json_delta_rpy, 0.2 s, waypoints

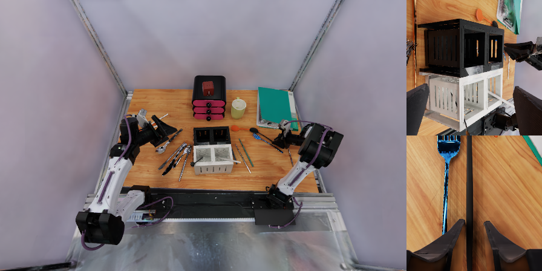R 334 -385 22, 50 66 -56, 79 -61 -1, 18. L 259 175 235, 69 -59 -43, 0 -58 81, 84. Camera -183 6 943, 52 2 -86, 0 -100 -2

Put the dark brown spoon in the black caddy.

{"right": {"position": {"x": -5.1, "y": 3.8, "z": -10.9}, "rotation": {"roll": 0.2, "pitch": -0.1, "yaw": 0.1}, "grip": 0.22}, "left": {"position": {"x": 0.1, "y": 0.0, "z": 0.2}}}
